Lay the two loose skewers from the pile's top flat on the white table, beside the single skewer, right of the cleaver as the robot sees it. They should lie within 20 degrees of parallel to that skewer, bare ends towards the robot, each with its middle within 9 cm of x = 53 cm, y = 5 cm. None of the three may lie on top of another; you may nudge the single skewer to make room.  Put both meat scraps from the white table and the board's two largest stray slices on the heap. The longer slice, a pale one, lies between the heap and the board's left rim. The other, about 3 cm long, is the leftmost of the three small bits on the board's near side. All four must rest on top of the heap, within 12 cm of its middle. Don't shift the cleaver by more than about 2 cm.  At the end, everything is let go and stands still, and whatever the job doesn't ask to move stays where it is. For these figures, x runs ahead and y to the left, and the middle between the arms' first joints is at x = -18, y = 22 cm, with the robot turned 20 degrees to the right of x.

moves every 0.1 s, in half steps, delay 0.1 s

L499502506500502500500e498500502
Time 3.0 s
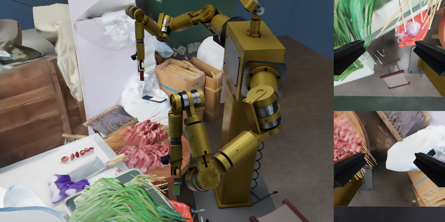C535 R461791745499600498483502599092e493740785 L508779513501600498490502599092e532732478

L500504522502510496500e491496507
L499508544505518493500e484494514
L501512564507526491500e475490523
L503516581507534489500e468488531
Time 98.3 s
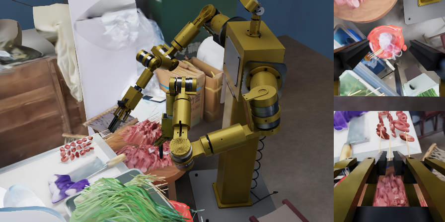C535 R431796624445572457452515586013e504754723 L504796572500600500600500491077e512730512

R500504502
hold
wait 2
R487512488498502500500e503498490
R467534472498506500500e509494473
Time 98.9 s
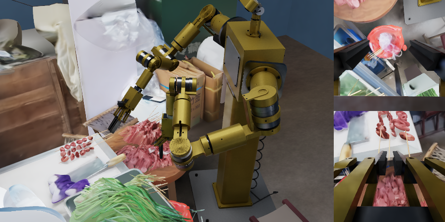C535 R429797624445571457453516587013e505755722 L504796572500600500600500491077e512730512

R471540473e510492469
R494520483e506496485
R501504494
hold
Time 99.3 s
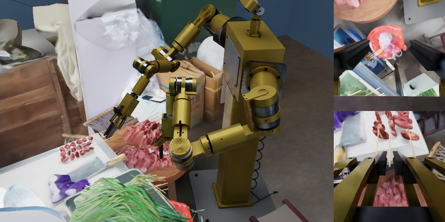C535 R426802620445572458455517588013e506754719 L504796572500600500600500491077e512730512

hold
hold
R500500500500500502487
R500500500500500502487
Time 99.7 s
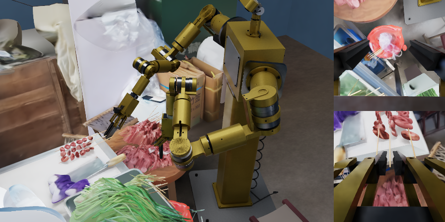C535 R425802620444571458455517588005e506754719 L504796572500600500600500491077e512730512

hold
hold
hold
hold
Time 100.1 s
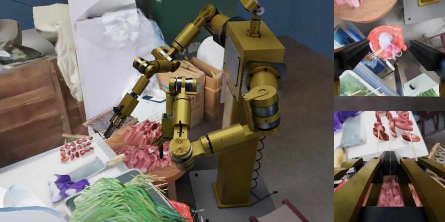C535 R425802620444571458455517588001e506753719 L504796572500600500600500491077e512730512

R500494498
R502486496
R503478494
R503476492
R501472490
R501470488
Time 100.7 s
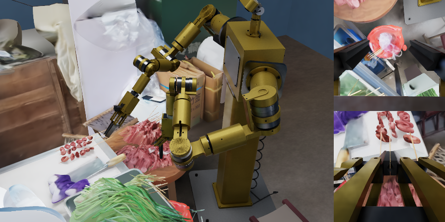C535 R426798619444571458455516588001e505752717 L504796572500600500600500491077e512730512

R501474488
R502476486
R502474484
R502472484
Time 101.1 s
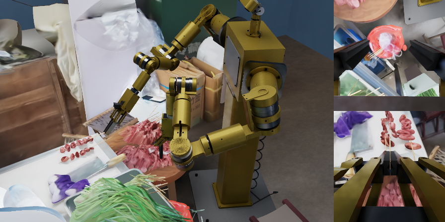C535 R427792616444571458454516588001e505749715 L504796572500600500600500491077e512730512

R504472484
R503480488
R501490494
hold
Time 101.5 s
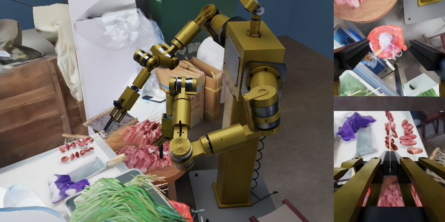C535 R427789614444571457454516587001e505746712 L504796572500600500600500491077e512730512

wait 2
R505502470500498500500e506492483
R519508422498492504500e521478454
R530508411498488504500e526478453
R524502452498494500500e513488473
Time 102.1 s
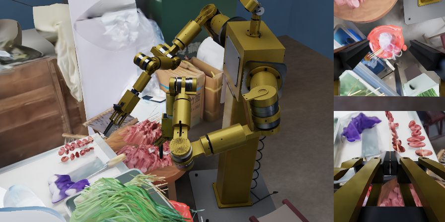C535 R430790603445570454451517585000e507744707 L504796572500600500600500491077e512730512

R510498487
hold
hold
hold
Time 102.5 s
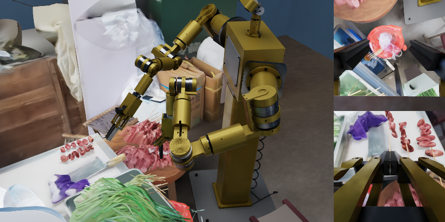C535 R431790601445570454450517585000e508744705 L504796572500600500600500491077e512730512

hold
R498524502e504510504
R495570506e513528510
R499582508502502500500e515530508
R505550509e510516503
R504512500
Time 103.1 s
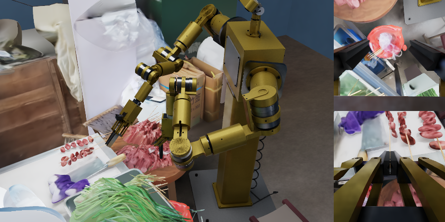C535 R430802602445570455451516586000e510747706 L504796572500600500600500491077e512730512

R500500500
hold
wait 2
R500500500500500500526
R500500500500500500526
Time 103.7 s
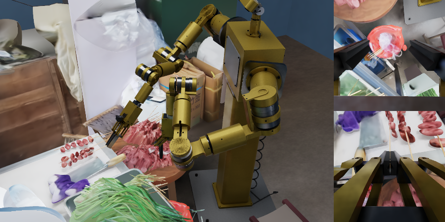C535 R430802602445570455451516586006e510747706 L504796572500600500600500491077e512730512

R500500500500500500520
hold
hold
hold
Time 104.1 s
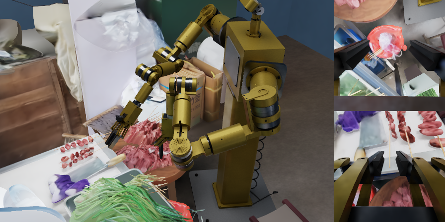C535 R430802602445570455451516586025e510747706 L504796572500600500600500491077e512730512

hold
R507492505
R515484510
R511484509
R509484511
R511480511
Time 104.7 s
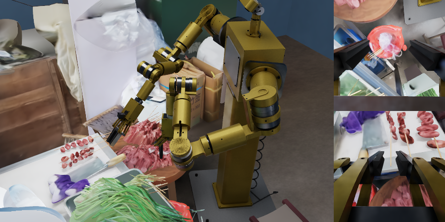C535 R433797603444570455451516586025e510748708 L504796572500600500600500491077e512730512

R511478509e484498516
R511478509e482494518
R503482508
R503482506
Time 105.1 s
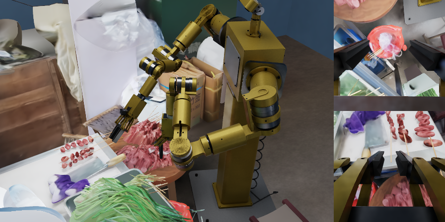C535 R436794605444570455451517586025e508748710 L504796572500600500600500491077e512730512

R507478509
R507474509
R507474509
R509474507
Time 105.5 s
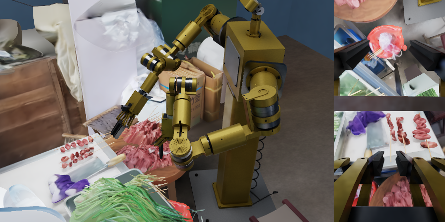C535 R437789607445570455451517586025e507748711 L504796572500600500600500491077e512730512

R509474507
R507474507e483486510
R505478507e483486510
R499474506
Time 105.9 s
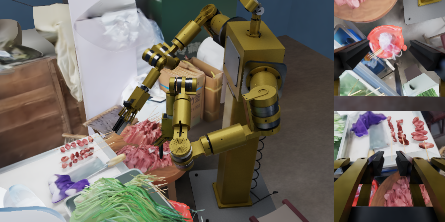C535 R439784608445570455451517586025e505746712 L504796572500600500600500491077e512730512

R504474504
R506472505
R506470505
R502478502
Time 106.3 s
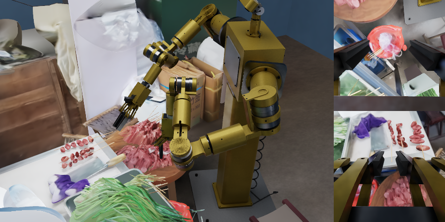C535 R441779610445570455451516585025e503744712 L504796572500600500600500491077e512730512

R502480502
R504474504
R504470504e485480504
R506470505e485480504
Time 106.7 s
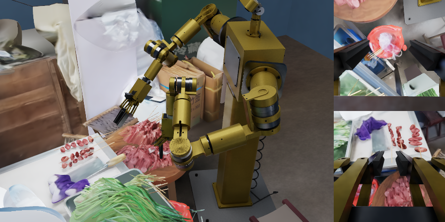C535 R442774610445570454451517586025e502742712 L504796572500600500600500491077e512730512

R500478504
R498492500
hold
hold
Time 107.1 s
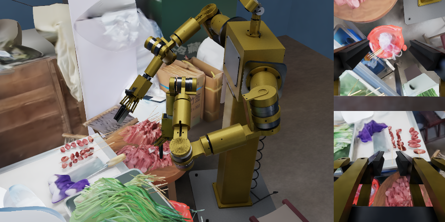C535 R442771611444570455451517586025e501740712 L504796572500600500600500491077e512730512

hold
hold
hold
hold
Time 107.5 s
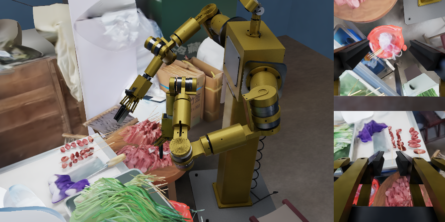C535 R442771611444570455451517586025e501740712 L504796572500600500600500491077e512730512

hold
hold
hold
hold
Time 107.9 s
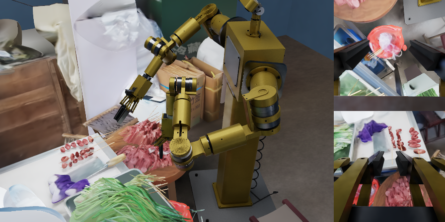C535 R442771611444570455451517586025e501740712 L504796572500600500600500491077e512730512

hold
hold
hold
hold
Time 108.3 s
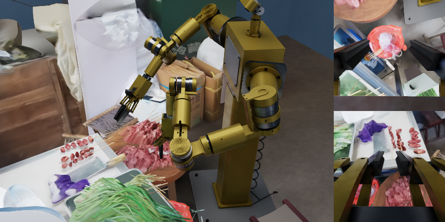C535 R442771611444570455451517586025e501740712 L504796572500600500600500491077e512730512

done
